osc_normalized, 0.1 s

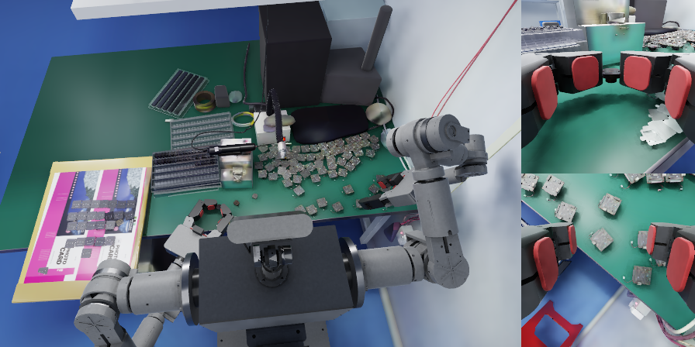R 368 -462 110, 33 27 -90, 63 -78 -1, 106. L 432 167 38, 83 -54 -12, -55 -83 -7, 2. Camera -160 24 1284, 50 -3 -87, -10 -99 -2

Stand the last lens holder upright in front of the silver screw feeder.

[0.000, 0.000, 0.000, 0.000, 0.000, 0.000, -0.99, -0.005, 0.000, -0.016, 0.000, 0.000, 0.000, 1.00]
